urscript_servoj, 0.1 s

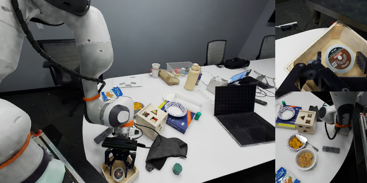R joints 19 39 -32 -153 -15 154 -27, 187 -183 48, -59 -32 -74, -48 88 0, 64. Camera 78 -348 644, 67 45 -59, 58 -82 2
servoj([0.3310, 0.6750, -0.5523, -2.6617, -0.2626, 2.6797, -0.4642])
rq_move(67)

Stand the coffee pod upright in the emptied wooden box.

servoj([0.3800, 0.5867, -0.5952, -2.6877, -0.2794, 2.6132, -0.4603])
